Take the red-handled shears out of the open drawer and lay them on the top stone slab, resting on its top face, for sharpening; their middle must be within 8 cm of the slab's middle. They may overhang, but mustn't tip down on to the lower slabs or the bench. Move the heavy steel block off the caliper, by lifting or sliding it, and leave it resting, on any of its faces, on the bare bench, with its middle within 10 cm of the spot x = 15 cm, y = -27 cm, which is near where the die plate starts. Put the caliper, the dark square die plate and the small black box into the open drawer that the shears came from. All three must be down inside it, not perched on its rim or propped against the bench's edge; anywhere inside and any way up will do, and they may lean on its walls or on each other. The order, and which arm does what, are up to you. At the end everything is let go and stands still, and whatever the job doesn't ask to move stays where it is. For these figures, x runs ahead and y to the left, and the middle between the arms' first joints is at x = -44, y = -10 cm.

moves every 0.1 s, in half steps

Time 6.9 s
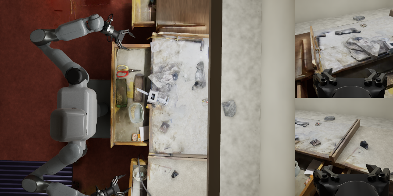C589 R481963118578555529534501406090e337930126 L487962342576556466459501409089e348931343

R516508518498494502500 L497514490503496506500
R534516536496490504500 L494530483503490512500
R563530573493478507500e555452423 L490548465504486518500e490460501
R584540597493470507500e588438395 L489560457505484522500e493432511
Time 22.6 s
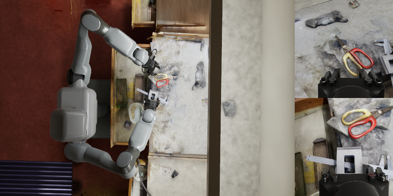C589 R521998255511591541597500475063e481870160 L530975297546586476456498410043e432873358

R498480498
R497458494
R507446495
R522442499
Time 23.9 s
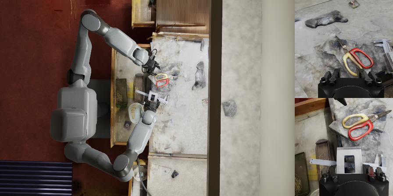C589 R521990253510591541597500475063e478866157 L530975297546586476456498410043e432873358

R504498502
hold
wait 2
R508482483
R514466466500504500490
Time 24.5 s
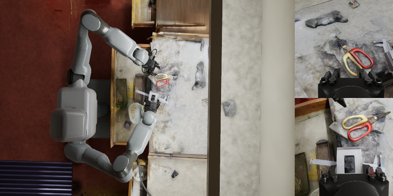C589 R522988251511590541597500475063e477865155 L530975297546586476456498410043e432873358

R536470425500510500490
R546486396500512502490
R554500379498514502490e470486451
R558502380500514500490e471486459
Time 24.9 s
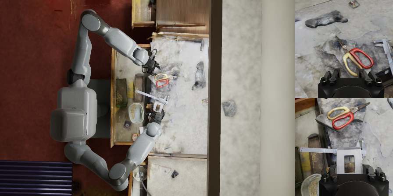C589 R530985233513590541595501469063e471863146 L530975297546586476456498410043e432873358

R560502378498514498490
R558504376498514500490
R555502383500514500490
R557502383500514500490
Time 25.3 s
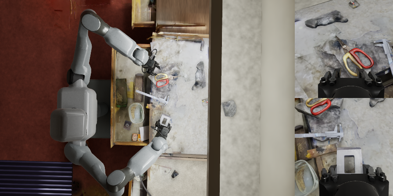C589 R541985209516591539592500461063e467863137 L530975297546586476456498410043e432873358

R555506383500514500490
R555510385500514500490
R539530407500510502490
R528546426500508502490
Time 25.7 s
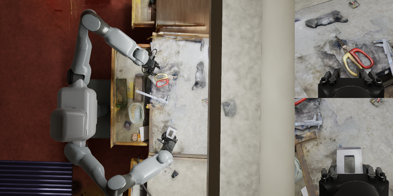C589 R552988190520590538589499455063e466867131 L530975297546586476456498410043e432873358

R509558457
R501560476
R497544490
R497528492
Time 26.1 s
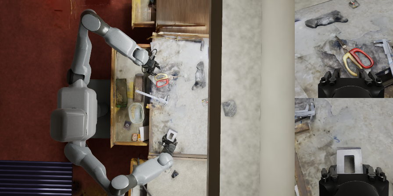C589 R552997185520590538589500454063e469872130 L530975297546586476456498410043e432873358

R500518496
R500518496
R498514496
R498508498
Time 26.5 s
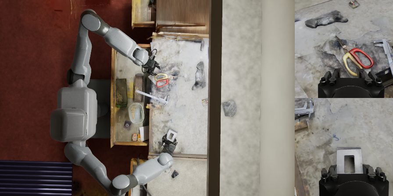C589 R553999185520590538588500453063e470874130 L530975297546586476456498410043e432873358

R498504498
hold
R498502498
R498502498
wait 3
R498500500500500500527 L496502484
R498500500500500500527 L494504468500500504500
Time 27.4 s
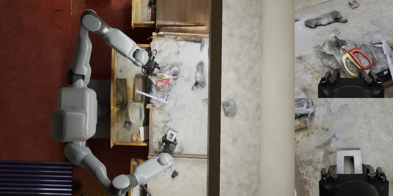C589 R553999185520590538588500453073e469873130 L530976295545586476457497410043e434872356

R495476495500500500523 L487510441503498508500e552438444
R490460485498500502507 L487512423505496507500e569422419
R497434442498502502500 L479518410507498511500
R501422405496506502500 L478520402507498511500
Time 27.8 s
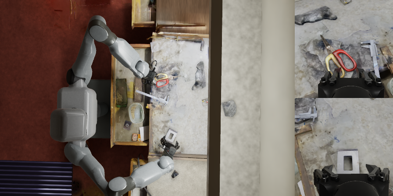C589 R552988179519591538588501453088e465869128 L527978279540589480460497408043e447860342

R514436365494514503500 L480516398505498509500
R517456357494516503500e463502460 L478516400505498509500e567468405
R514482345493520505500e471516459 L484512417505498507500e555476417
R508494348495522505500 L490510433505498505500
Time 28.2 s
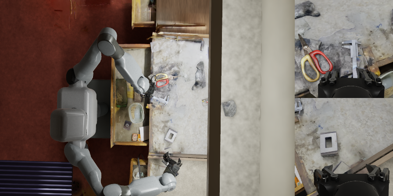C589 R556979152521592532583501444088e458868121 L522981260534593484463497407043e459854325

R500510345495522505500 L497506454502496504500
R496520343493520505500 L498504468
R491528356493520507500 L503502488
R489532370493518507500 Le507512509
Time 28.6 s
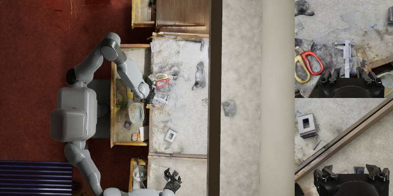C589 R556980123523594526575500433088e456872117 L522981254533593485464498407043e463854320

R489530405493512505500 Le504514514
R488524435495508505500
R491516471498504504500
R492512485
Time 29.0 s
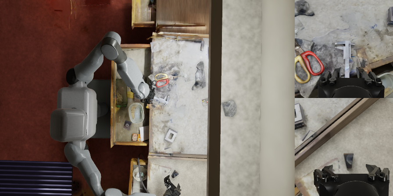C589 R556982113523595522571499430088e457875116 L522981254533593485464498407043e463855321

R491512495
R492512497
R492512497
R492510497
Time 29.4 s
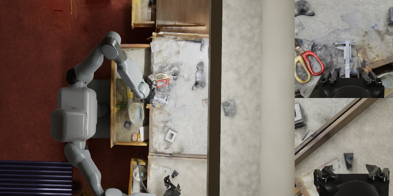C589 R555983113523595522571500430088e457875116 L522982254533593485464498407043e463855322

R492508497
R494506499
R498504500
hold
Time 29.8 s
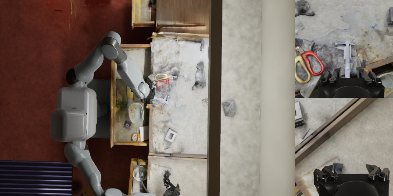C589 R554984112522595522571500430088e457875115 L522982254533593485464498407043e463855322

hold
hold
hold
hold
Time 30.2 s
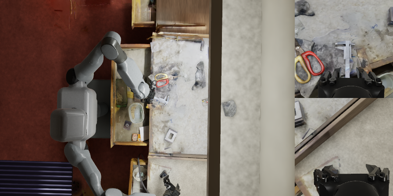C589 R554984112522595522571500430088e456875115 L522982254533593485464498407043e464856321

R482506502500506500474 L508522499500500502494
R464514504500510500474 L516546496500500502494
R433526510502518500481 L519564494500500500495
R413534514502524500495 L521570493e550556494
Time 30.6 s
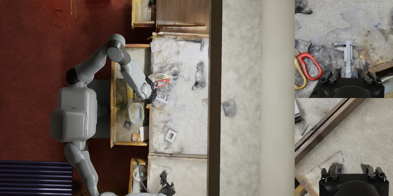C589 R546988112524595517563498422063e449873111 L525991254534593485464498407037e469860319

R428546523504518500500 L515556494e539552504
R459550525506510499500 L511536495
R484546516e513498507 L509518495
R497540510e530494519 L505512495
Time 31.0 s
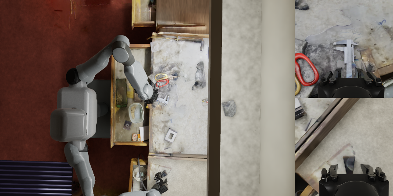C589 R539996116526595519558500418062e442874107 L528998253533593485464498407037e474867320

R502530502 L504508496
R504524504 L502508496e507522511
R506512503 L502506496e506520513
R504504502 L500504498
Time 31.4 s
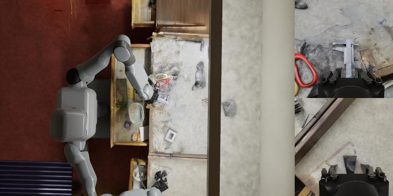C589 R539999116525595518558500418062e446875108 L528999253533593485464498407037e476870321

R504498502 L500500498
R502498502
R502498502
R502498502
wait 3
R502498502500500500460 L500500500500500500463
R500498502500500500460 L500500500500500500463
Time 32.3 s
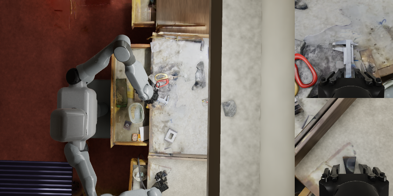C589 R539999117525595518558500418042e446875108 L528999253533593485464498407019e476870321

R500500500500500500460 L500498500500500500476
R498500500500500500467 L500498500500500500487
R498502500500500500475 L500500500500500500487
R498502500500500500475 L500500500500500500487
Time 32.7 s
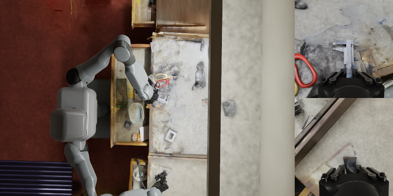C589 R539999117526595518558500418026e446874108 L528999253533593485464498407014e475870321

R500502498500500500475
R496486502498498500490 L495482505500500502490
R495470507 L491466511
R492448517498494500490 L488448521500502504490
R490438521498494500490 L479442529501504506490
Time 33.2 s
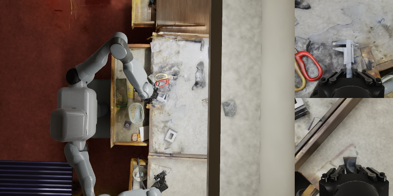C589 R537995119524595518560500420026e444871109 L525992256530594485463497407014e471866324

R492450519e488462518 L485456526500504504490
R494468517498496500490e494468519 L488474520
R493486507 L493490511
R498494504 L498494502
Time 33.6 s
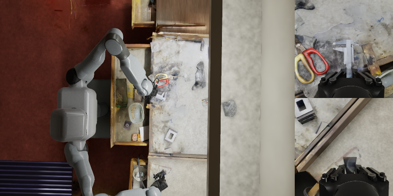C589 R536989121524595518561499421025e442866111 L523987259528595485462497408014e466863328

hold
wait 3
R488488516500496500490 L492490515500500502490
R478474533500492502490 L481480530502502504490
R458470567500486502490 L465476564503502506490
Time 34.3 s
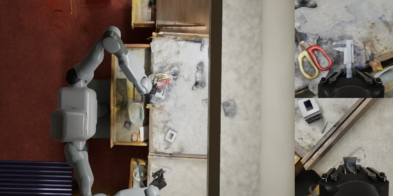C589 R533986126522596518564500423025e440863112 L520984264526596486461497408014e461862332

R441474594500480502490 L452476588503502508490e425474547
R426486611500476504490 L444486605505500507490e417474546
R427494613500476502490e478464521 L443492611507500507490
R425498616502474502490e484466522 L441498612505498507490
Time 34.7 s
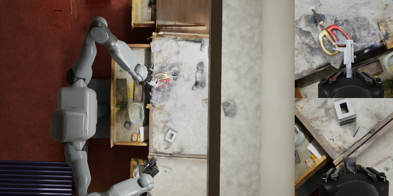C589 R519984148517596522576502435025e434857114 L509982286520597489460498408014e444858342

R421498614502474504490 L442496607503498506490e417444494
R423498616504474502490 L441496614505498505490e417438482
R425498618504474502490 L441498618507496505490
R427512615504472502490e516476532 L442528604505496505490
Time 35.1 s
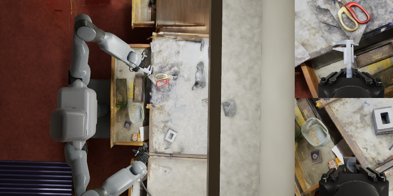C589 R504985171511596527586504449025e434854118 L497982308517598492460500408014e429851343

R429524615504470500490e531478541 L442556589503496506490e475498507
R435562596500472500490 L452590554e528506497
R446590587500474498490 L464610536500500504490
R455614566500478498490 L484624514496496502490
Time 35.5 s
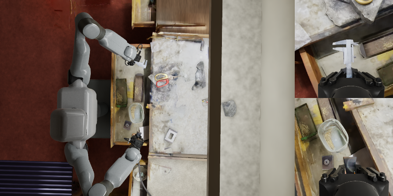C589 R494998189509595529594501466025e446855124 L490999318515598492461499408014e433857346

R466624552500480498490 L511624511496490496490e587574522
R472612536500486500490 L537606506495488491490e578572515
R477596527500492502490e575576507 L545590507497484490490
R486584520e561574501 L538576502493490479490
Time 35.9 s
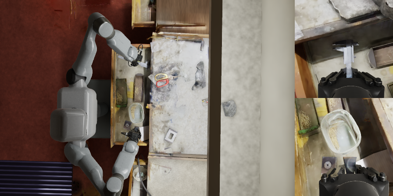C589 R491999196509595530597499474025e463867128 L497999319525596490469498405014e445872352

R490578517 L524568501490498467490
R493560513 L502552502491498473490e469568546
R495546507 L492536501494498481490e470554534
R500528504 L498522498497500488490
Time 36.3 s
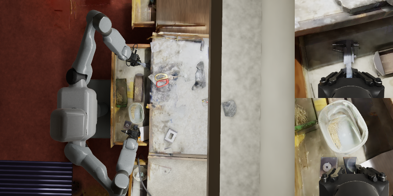C589 R489999198508595530597500474025e471877129 L499999319542589485470498405014e441885360

R500520504 L496518500
R504514504 L502512502
R502514504 L504512504
R504508502 L502508502
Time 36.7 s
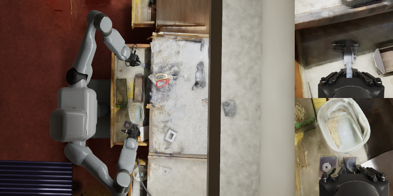C589 R489999198507595530597501474025e473880130 L499999319543589484469498405014e441887360

R504502502e499508492 L502502504
R504500502e497506492
hold
hold
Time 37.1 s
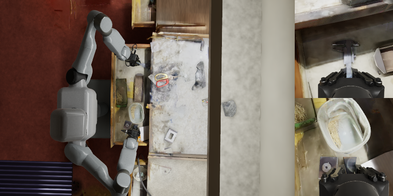C589 R489999198508595530597500474025e473880129 L499999319543589484469498405014e441888360

hold
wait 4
R502500500500500500522 L500500500500500500522
R502500500500500500522 L500500500500500500522
R500500500500500500519 L500500500500500500518
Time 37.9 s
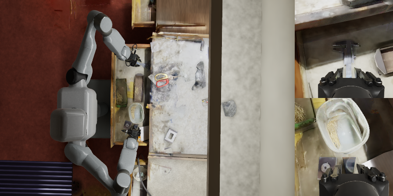C589 R490999198508595530597500474041e473880129 L499999319543589484469498405031e441888360

R498500500500500500506 L500500500500500500505
hold
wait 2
R497478494 L490480503
R497456488 L480458504
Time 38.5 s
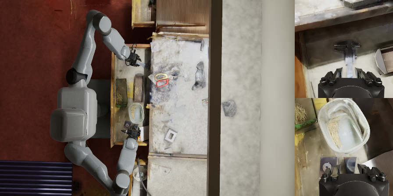C589 R489999198507595530597501475046e470878128 L498999320544589485470499405035e439884360

R500416482 L474426501
R499388478 L472402503
R506382485e404430457 L478392503
R509390491e409442464 L482396502e444398454
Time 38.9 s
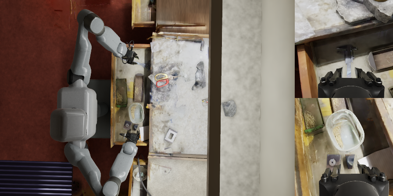C589 R487999194506595530597501475046e456865122 L494999321543589485470498405035e432866354

R510418499 L488424499e454430465
R508444497 L494450499
R502474496 L494478497
R502492498e495488507 L496494498
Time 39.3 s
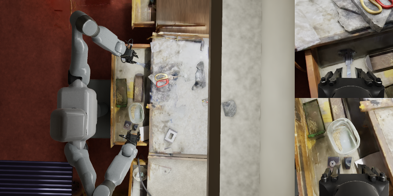C589 R489999194508595530597500475046e448860120 L494999321544589485470499405035e426857349

Re501492508 L494502499
L496500498
L496500498
L496500498
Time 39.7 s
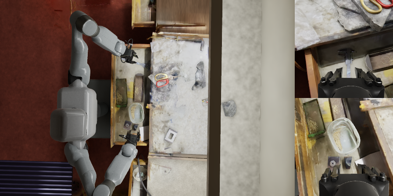C589 R488999194508595530597500474046e448859121 L493999321543589485470498405035e425857349

hold
hold
hold
hold
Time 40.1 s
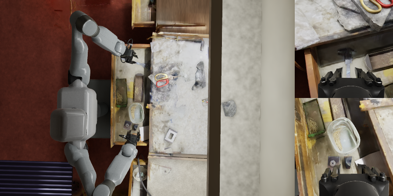C589 R488999193508595530597500474046e448859121 L493999321543589485469498405035e425856349

hold
hold
hold
hold
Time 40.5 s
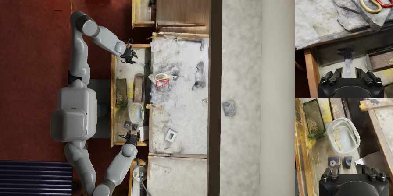C589 R488999193508595530597500474046e448859121 L493999321543589485469498405035e425856349

hold
hold
hold
hold
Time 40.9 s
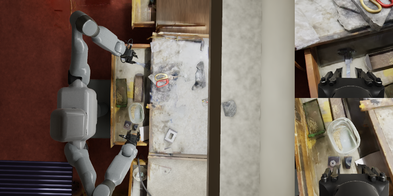C589 R488999193508595530597500474046e448859121 L493999321543589485469498405035e425856349

done
